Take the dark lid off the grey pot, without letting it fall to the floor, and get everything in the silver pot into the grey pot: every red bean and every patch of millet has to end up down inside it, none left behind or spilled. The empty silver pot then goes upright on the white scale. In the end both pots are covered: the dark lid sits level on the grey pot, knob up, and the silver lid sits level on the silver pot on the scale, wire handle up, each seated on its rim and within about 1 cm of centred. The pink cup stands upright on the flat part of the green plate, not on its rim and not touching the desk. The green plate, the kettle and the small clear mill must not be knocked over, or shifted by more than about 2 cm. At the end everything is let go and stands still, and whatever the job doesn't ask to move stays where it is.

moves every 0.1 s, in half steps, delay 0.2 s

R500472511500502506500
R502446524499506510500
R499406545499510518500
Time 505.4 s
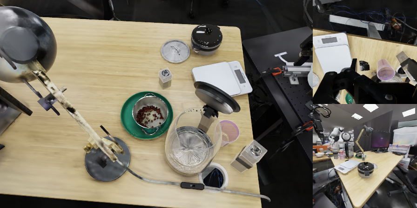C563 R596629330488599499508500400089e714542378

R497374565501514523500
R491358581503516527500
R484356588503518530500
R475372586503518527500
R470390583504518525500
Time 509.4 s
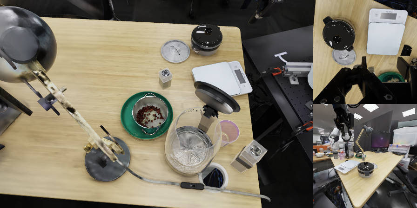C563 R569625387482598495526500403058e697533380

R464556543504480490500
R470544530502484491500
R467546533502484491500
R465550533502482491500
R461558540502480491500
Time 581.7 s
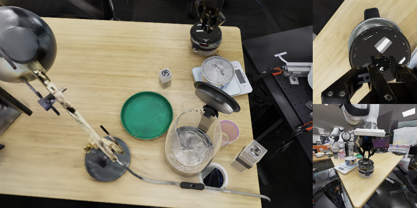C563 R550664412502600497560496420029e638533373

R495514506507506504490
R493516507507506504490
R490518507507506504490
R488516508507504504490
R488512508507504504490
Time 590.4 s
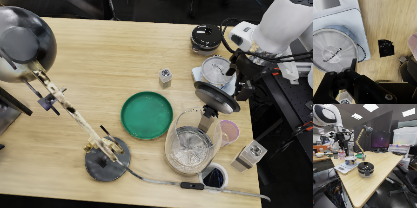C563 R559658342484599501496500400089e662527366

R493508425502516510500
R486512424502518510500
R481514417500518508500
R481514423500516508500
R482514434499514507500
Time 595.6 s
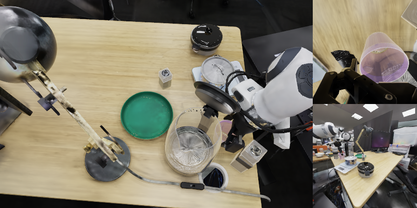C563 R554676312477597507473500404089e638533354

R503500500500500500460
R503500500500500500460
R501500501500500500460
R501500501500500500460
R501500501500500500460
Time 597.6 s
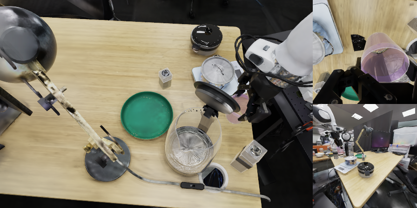C563 R561652325477597497507498400075e666527366

R539472555494442492490
R522480544494442492490
R506486538493440493490
R484492529494440495490
R463494523494440495490
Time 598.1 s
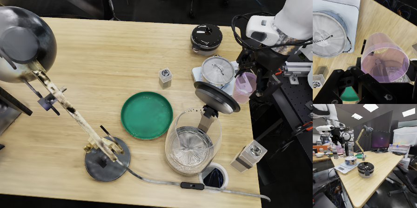C563 R566648338482598489540497408075e675527375

R437498513496442496490
R414506505498442496490
R399514497500444494490
R392518493501446496490
R405518488501456496490
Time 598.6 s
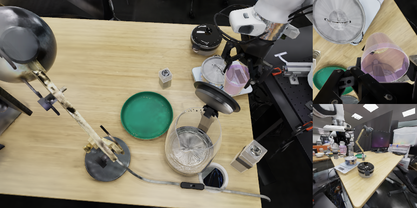C563 R559648345487597482569496428075e669527376

R403518484500458497490
R400518482498456496490
R406514481497460497490
R400514479497458497490
R396516475496456499490
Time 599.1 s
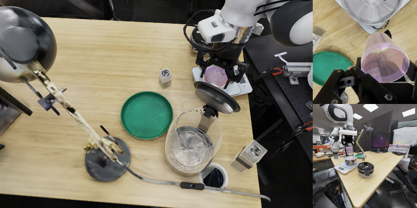C563 R543652345491598481585498448075e651529367

R400516473496458499490
R397518473496458499490
R395520469493456499490
R405516467493460499490
R404518463493456499490
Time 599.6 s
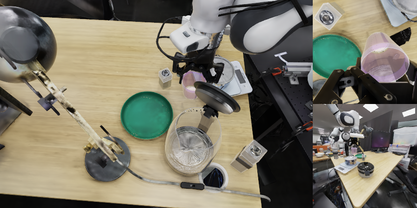C563 R528656344495598481595499469075e635534357

R401520460491452498490
R416514461490460499490
R412520460489456498490
R410522456489452498490
R407528453487446499490
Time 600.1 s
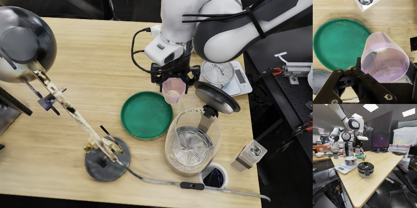C563 R513660341499598482600500493075e621544352

R412530454487444499490
R432524459489456498490
R446526464489458498490
R458524466489460498490
R463522469489460498490
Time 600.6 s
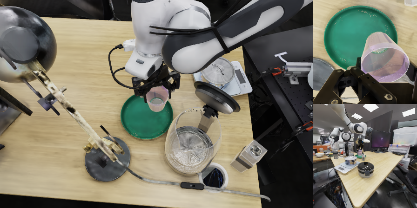C563 R501666337504598481598500520075e609555350

R472512474491470498490
R479510478491478498490
R486508479491482498490
R491506481491484498490
R494506483493486496490
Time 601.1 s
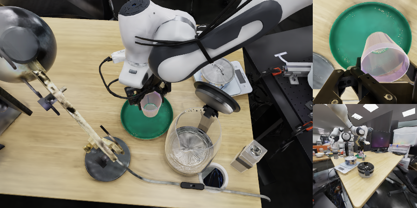C563 R496672335507598481594500535075e603562350

R494508483493488496490
R495508482493488496490
R496504483491488498490
R496498483491490498490
R496498483491490498490
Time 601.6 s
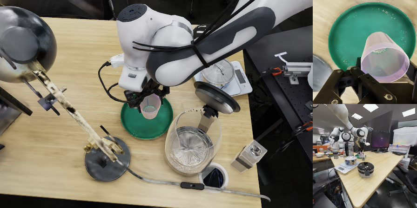C563 R496675335508598481592500538074e601565350

R496496483491492498490
R496496483491492498490
R496496483493492496490
R498496485494494497490
R497496489496496499490
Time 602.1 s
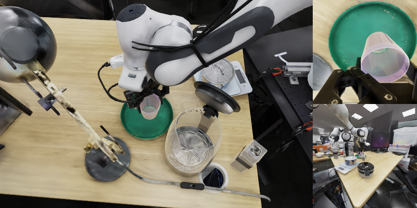C563 R496675335509598480592500540074e601565350

R497496492
R500496494
R500496497
hold
hold
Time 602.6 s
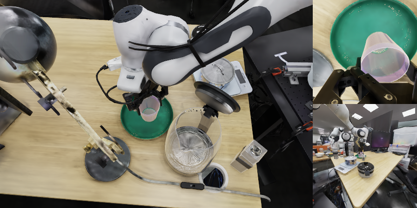C563 R495675333510597479591500542074e600567351

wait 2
R501498499500500500514
R501498499500500500514
R501498499500500500514
R501498499500500500509
hold
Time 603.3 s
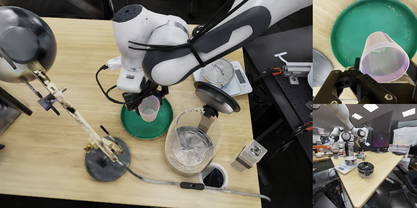C563 R495675333510597479591500542083e600566351

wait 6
R503474500
R503450500
R501418501
R502398504
R503390508
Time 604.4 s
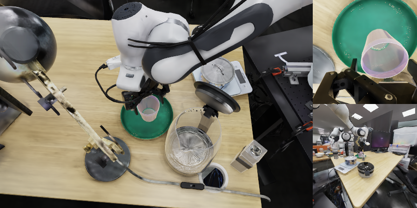C563 R495671332510597478590500543088e601565351

R503390511
R505428513506504500500
R505464515507504498500
R504494517507504498500
R502508518508504497500
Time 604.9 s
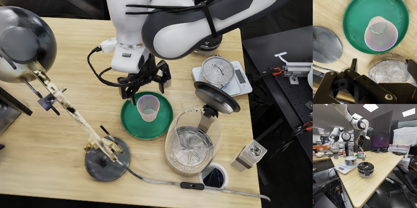C563 R495652331509596475590503544088e604559353

R502510518507504498500
R501510517507504498500
R501510514506504500500
R499508507
R499506501
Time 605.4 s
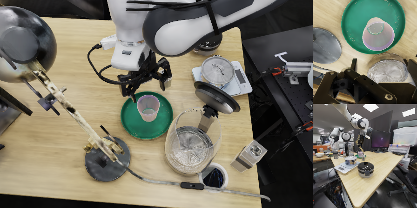C563 R495651333510597477590501543088e605558353

R497504497
R497502497
R496502499
R494500500
R494500500
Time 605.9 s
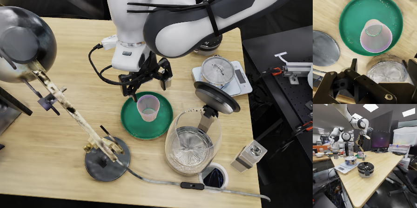C563 R496652333510597478591500542088e605558353

hold
hold
hold
hold
hold
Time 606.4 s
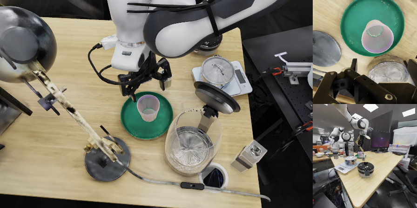C563 R495652333509597478591501542088e605558353

hold
hold
hold
hold
hold
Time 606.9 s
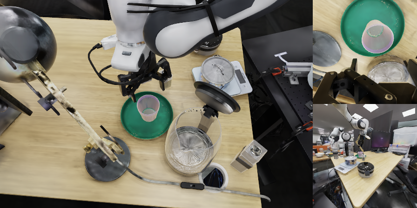C563 R495652333509597478591501542088e605558353

hold
hold
hold
hold
hold
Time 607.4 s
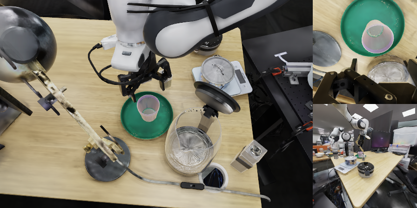C563 R495652333509597478591501542088e605558353

done
